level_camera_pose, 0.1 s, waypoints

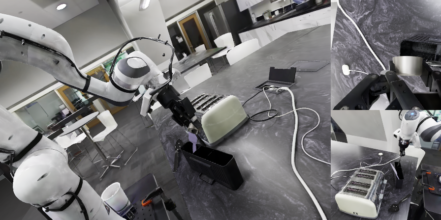R -34 274 540, 27 85 -46, -50 53 69, 41. Camera 522, -16 30 94, 88 47 0
R492569385527585454450553569041

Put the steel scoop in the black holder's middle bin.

R489568389524585454450552569000
